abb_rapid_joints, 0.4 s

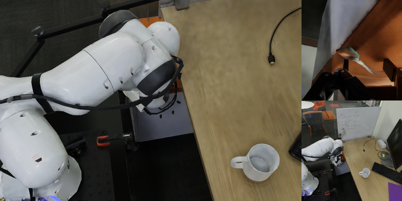R joints 31 88 18 -86 -155 140 149, 452 -398 -210, 32 -59 -74, 88 47 0, 63. Camera -329 -210 1121, 47 -7 -88, -16 -99 0
MoveAbsJ [31.0,87.6,18.3,-85.8,-154.8,139.7,149.0], vmax, fine, tool0;
g_MoveTo 63.3;

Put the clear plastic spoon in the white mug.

MoveAbsJ [31.4,88.1,18.1,-85.2,-154.8,140.7,148.4], vmax, fine, tool0;
g_MoveTo 63.6;
